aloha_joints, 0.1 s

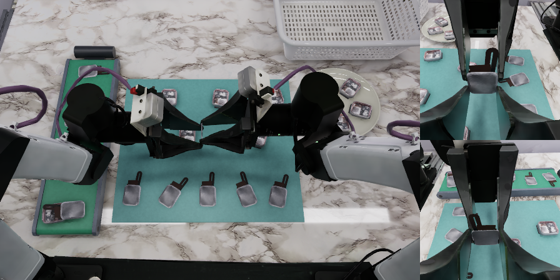R joints 28 100 38 61 -64 0, 267 10 152, -3 100 -1, 100 3 -2, 34. L joints -24 103 30 73 65 -1, 266 28 128, 3 -100 -1, -100 -3 1, 34. Camera 7 3 704, 40 0 -92, 2 -100 1
[-0.414, 1.793, 0.526, 1.274, 1.131, -0.017, 0.38, 0.490, 1.751, 0.666, 1.069, -1.110, -0.005, 0.38]

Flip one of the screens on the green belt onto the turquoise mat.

[-0.414, 1.793, 0.526, 1.274, 1.131, -0.017, 0.59, 0.490, 1.751, 0.666, 1.069, -1.110, -0.005, 0.28]
